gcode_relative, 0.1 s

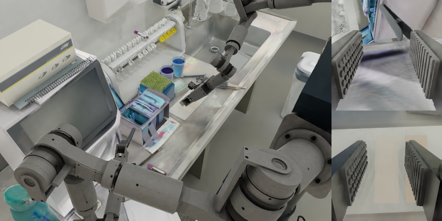R 469 -145 45, 57 -4 -82, -8 -100 0, 33. L 467 265 143, 56 -77 -31, -17 25 -95, 40. Camera 15 649 961, 39 -55 -73, -82 -58 0

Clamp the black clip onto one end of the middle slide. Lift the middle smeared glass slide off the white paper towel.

T1 G91 G1 X0.8 Y-0.1 Z-1.6 A0.0 B-0.1 C-0.2 S25.0
T2 G91 G1 X0.5 Y0.0 Z-6.7 A-2.3 B-1.7 C0.0 S32.7
